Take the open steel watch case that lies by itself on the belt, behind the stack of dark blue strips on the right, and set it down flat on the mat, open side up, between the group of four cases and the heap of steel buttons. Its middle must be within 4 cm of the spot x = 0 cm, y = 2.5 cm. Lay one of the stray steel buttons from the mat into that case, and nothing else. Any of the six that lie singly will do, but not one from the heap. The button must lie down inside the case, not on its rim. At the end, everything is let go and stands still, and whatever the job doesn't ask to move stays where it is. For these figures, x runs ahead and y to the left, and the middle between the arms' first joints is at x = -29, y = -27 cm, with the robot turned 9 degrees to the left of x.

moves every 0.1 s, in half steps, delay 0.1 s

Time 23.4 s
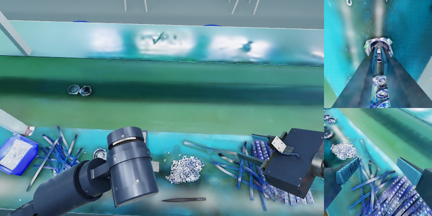C560 R564630292451573548569500572074e666598240 L485653277499600500498500400008e433608247

L500500500500500500507
hold
hold
hold
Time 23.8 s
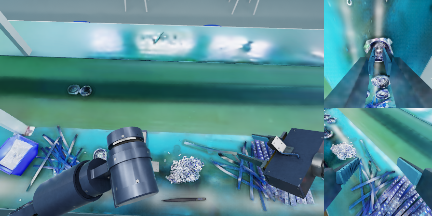C560 R564630292451573548569500572074e666598240 L485653277499600500498500400015e433608247

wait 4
L498476500
L498452500
L484442509
L469444515
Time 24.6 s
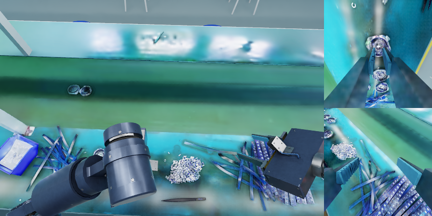C560 R564630292451573548569500572074e666598240 L484647277499600500498500400014e432606249

L439458529e439460527
L414472538e407450520
L406478542
L412478540
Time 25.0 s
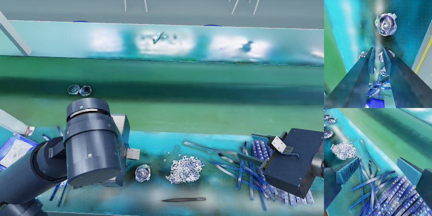C560 R564630292451573548569500572074e666598240 L470639283499600500498500400014e422598254

L431484529e432460501
L449490520e442460501
L472494511
L494498502
